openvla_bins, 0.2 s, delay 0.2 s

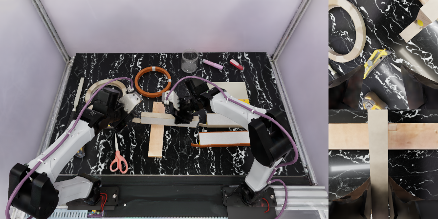R 50 42 968, -69 35 64, 5 -85 52, 22. L -185 28 931, 24 -11 96, 67 74 -8, 63. Camera 949, -2 -52 -85

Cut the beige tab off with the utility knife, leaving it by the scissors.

128 128 128 128 128 128 0 124 131 130 119 117 102 183
